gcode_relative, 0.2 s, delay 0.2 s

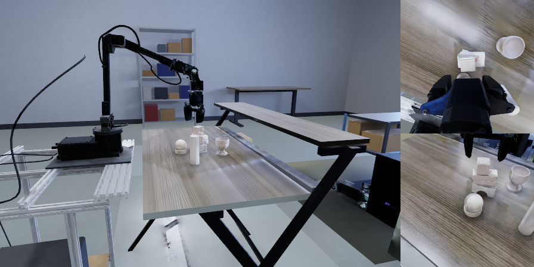R 301 -5 125, 1 0 -100, 47 -88 1, 56. Camera 111 -864 283, 24 94 -24, 97 -24 0

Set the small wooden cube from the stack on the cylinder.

G91 G1 X6.7 Y2.3 Z-2.1 A-0.2 B0.2 C0.8 S55.6
